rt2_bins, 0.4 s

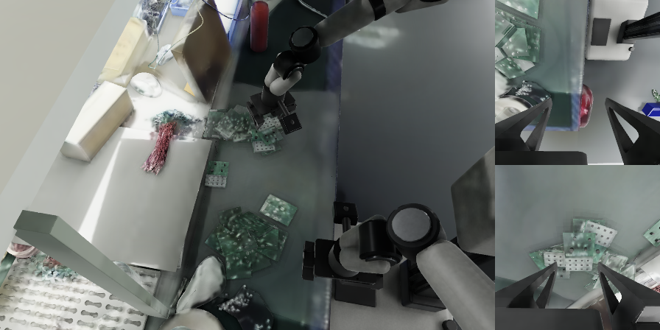R 480 -214 57, 6 2 -100, 78 62 6, 70. L 295 192 140, -3 2 -100, -100 -4 3, 89. Camera 435 379 821, 9 -50 -86, -98 -18 0

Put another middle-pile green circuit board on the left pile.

0 129 128 119 128 128 128 51 128 128 128 128 128 128 3
